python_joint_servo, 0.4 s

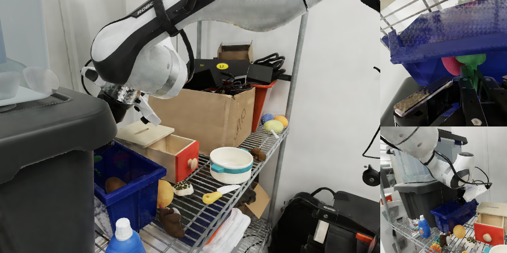R joints -14 70 25 -60 1 147 -78, 856 76 109, 35 36 -86, -90 39 -20, 10. Camera 351 325 377, 57 -74 -35, -79 -61 2
arm.servo_j([-0.239, 1.225, 0.441, -1.042, 0.012, 2.567, -1.367])
arm.gripper.move(0.010)

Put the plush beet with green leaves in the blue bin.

arm.servo_j([-0.209, 1.226, 0.413, -1.034, -0.014, 2.574, -1.368])
arm.gripper.move(0.000)
